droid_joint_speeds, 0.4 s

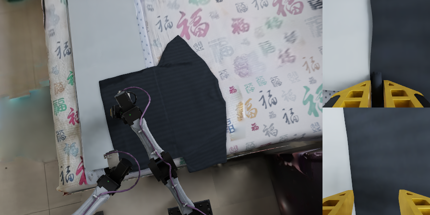R joints 20 152 140 -51 -18 30, 555 -27 66, 29 44 -85, -3 -89 -46, 44. L joints -48 111 63 -26 -18 -50, 298 28 28, 41 2 -91, 8 -100 2, 9. Camera 285 -187 1200, 21 -5 -98, -20 -98 1

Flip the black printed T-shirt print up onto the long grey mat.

[0.10, -0.15, -0.10, -0.31, 0.51, -0.12, 0.52, -0.23, -0.05, -0.12, 0.22, 0.04, -0.29, 1.00]
